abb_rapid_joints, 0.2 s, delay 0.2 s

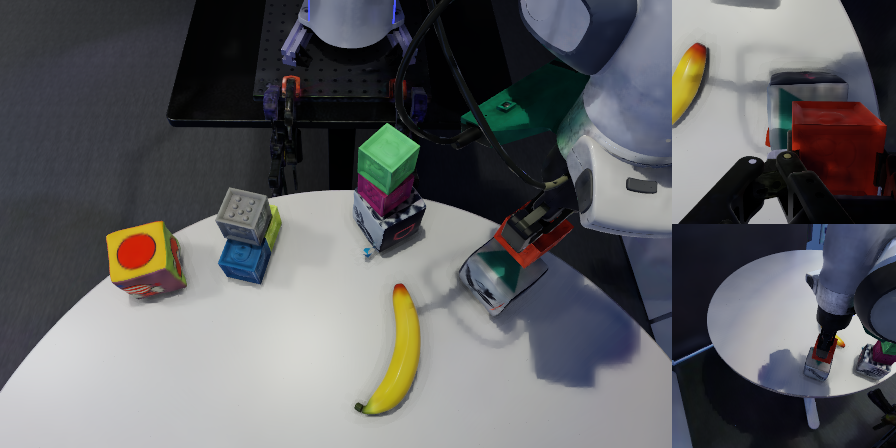R joints 15 13 10 -139 -1 151 -9, 445 212 152, -2 2 -100, -58 82 2, 49. Camera 673 -19 615, -45 -1 -89, -2 100 0
MoveAbsJ [14.8,12.8,9.9,-139.0,-1.4,151.0,-8.6], vmax, fine, tool0;
g_MoveTo 48.6;

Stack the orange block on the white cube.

MoveAbsJ [15.7,17.9,8.3,-136.8,-5.5,154.1,-6.1], vmax, fine, tool0;
g_MoveTo 8.3;
